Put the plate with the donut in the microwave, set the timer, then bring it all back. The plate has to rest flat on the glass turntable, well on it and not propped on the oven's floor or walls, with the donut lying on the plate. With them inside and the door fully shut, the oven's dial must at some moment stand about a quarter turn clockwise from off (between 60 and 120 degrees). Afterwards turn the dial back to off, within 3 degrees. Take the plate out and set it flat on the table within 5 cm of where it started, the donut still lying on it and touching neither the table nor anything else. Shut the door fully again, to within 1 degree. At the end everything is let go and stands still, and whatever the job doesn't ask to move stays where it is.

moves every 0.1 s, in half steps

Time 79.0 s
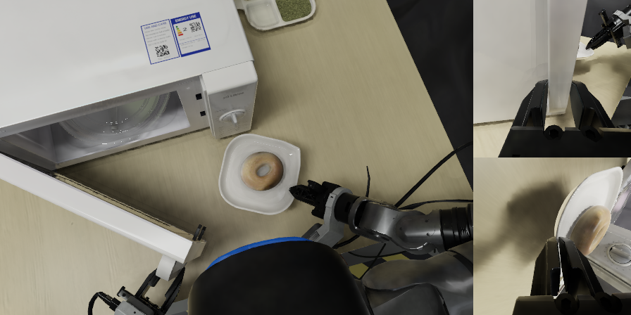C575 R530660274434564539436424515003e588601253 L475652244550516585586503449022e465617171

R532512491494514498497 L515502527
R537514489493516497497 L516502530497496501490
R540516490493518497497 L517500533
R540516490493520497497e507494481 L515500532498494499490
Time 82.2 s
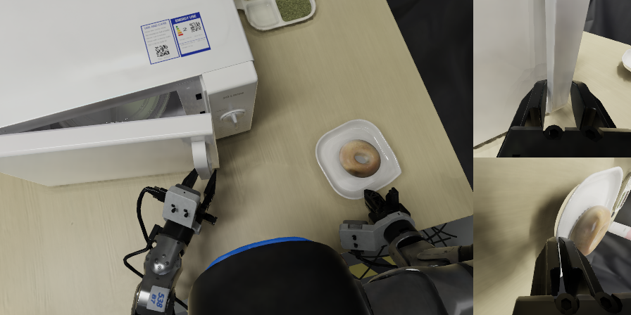C575 R565666272486565574472425560003e591599245 L487652285532522592594503466024e463647198

R535516477491520496497 L496502531
R534518475491518496497 L497500529499494502490
R532516474491518496497 L496502526499494502490
R527514474491514496497 L496502520
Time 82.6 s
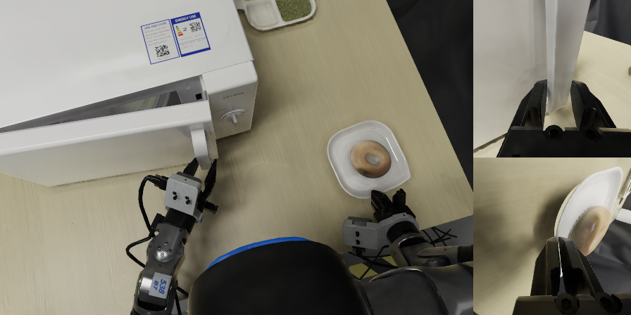C575 R569667271494566575480425564003e591600244 L486652290530523593595502469024e464649204

R524514473491512496497 L497500518
R523514475491510496497 L497500518499496502490
R525516475491512496497 L497500518
R525516475491512496497 L497500518
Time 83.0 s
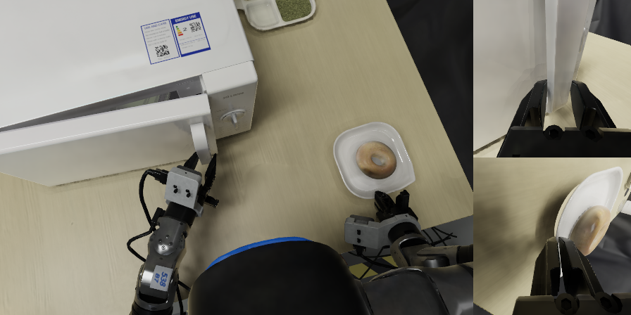C575 R571668271499566575484425565003e591601244 L486652292529523593595503470024e464649206

R524516473490510498497 L498500516
R519512473490506498497 L497500514499496502490
R517512474491506496497 L497500512
R516512476491504494497 L497500512
